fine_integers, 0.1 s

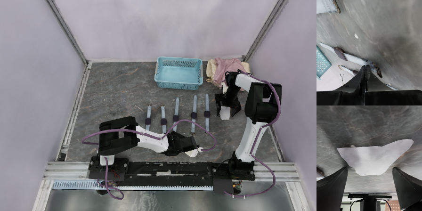R 327 -320 12, -16 1 -99, -4 -100 0, 78. L 181 -28 16, 58 -26 -77, -70 33 -64, 2. Camera -128 25 869, 50 6 -87, 6 -100 -3
32714,-32046,1171,-31279,703,2544,7796,18071,-2826,1644,-14251,22310,-7974,188

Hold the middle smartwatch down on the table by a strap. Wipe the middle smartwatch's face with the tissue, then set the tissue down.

32786,-31998,1047,-31260,964,2839,7772,17855,-2552,1059,-14262,22477,-7714,286
